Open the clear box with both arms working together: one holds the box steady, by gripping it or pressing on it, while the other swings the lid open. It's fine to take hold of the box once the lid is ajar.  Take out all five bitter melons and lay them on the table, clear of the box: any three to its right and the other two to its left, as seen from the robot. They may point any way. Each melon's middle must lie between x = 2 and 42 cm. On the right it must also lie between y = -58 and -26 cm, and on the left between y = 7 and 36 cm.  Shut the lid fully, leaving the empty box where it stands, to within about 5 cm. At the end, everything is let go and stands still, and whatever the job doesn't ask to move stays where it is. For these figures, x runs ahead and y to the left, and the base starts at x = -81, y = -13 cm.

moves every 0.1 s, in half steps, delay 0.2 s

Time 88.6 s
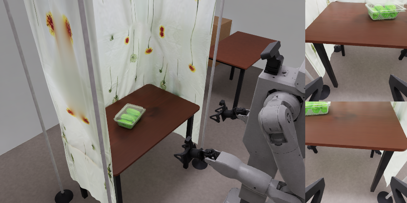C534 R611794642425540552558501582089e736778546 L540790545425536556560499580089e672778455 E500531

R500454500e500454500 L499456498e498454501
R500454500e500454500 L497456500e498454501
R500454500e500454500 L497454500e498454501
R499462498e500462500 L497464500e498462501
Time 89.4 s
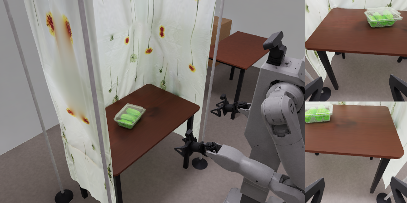C534 R611782642425540552557501582089e736766546 L540778545425536556560499580089e672767455 E500531

R500496500e500490500 Le498492501
hold
hold
hold
R500496500
hold
R500496500
R500496500
R500496500
R500496500
hold
hold
hold
R500496500
hold
R500496500
R500496500
R500496500
hold
hold
R500496500
hold
R500496500
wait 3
R500496500 B505500499
B510500498
B515501498
B518501497
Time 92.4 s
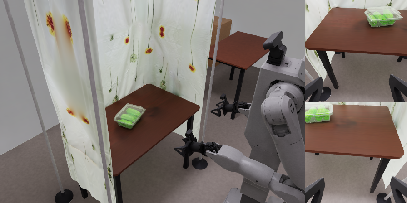C534 R610782642425540552558501582089e736766546 L540778545425536556560499580089e671767455 E500531

R500496500 B520501497
B520502496
B520502496
B520502497
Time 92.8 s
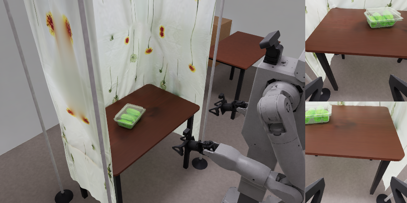C534 R608782645425540553558501582089e733766548 L536778548426536556560499580089e668767458 E500531

B519502497
B519502496
B519502496
B520502496
